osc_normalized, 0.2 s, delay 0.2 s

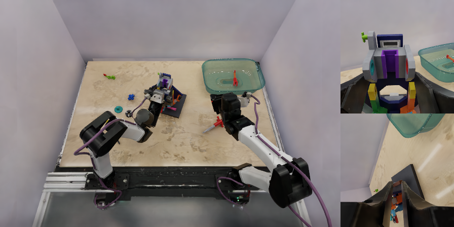R 360 -198 188, 91 -4 -42, -41 -37 -84, 16. L 392 39 218, 90 -32 31, -33 -94 -2, 71. Camera -155 12 954, 48 0 -87, 0 -100 0

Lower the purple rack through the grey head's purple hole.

[-0.058, -0.153, -0.051, 0.044, 0.107, -0.096, 0.61, 0.000, 0.000, 0.000, 0.000, 0.000, 0.000, -0.63]
